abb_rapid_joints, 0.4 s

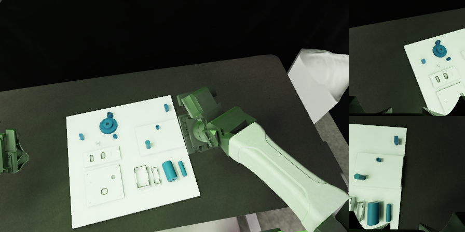R joints 24 85 71 -48 8 14, 305 -132 143, 48 6 -87, 12 -99 -1, 48. L joints 25 86 78 -50 28 33, 338 345 191, 63 -22 -75, -28 -96 5, 51. Camera 14 -4 827, 50 -9 -86, -19 -98 0
T_ROB_R: MoveAbsJ [23.6,84.9,70.6,-47.5,7.7,14.5], vmax, fine, tool0;
T_ROB_R: g_MoveTo 47.9;
T_ROB_L: MoveAbsJ [25.3,85.7,78.5,-50.3,28.0,32.6], vmax, fine, tool0;
T_ROB_L: g_MoveTo 51.1;

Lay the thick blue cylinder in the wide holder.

T_ROB_R: MoveAbsJ [32.2,96.4,75.7,-51.7,7.3,22.8], vmax, fine, tool0;
T_ROB_R: g_MoveTo 48.4;
T_ROB_L: MoveAbsJ [28.0,83.7,79.9,-54.0,31.3,38.1], vmax, fine, tool0;
T_ROB_L: g_MoveTo 50.6;
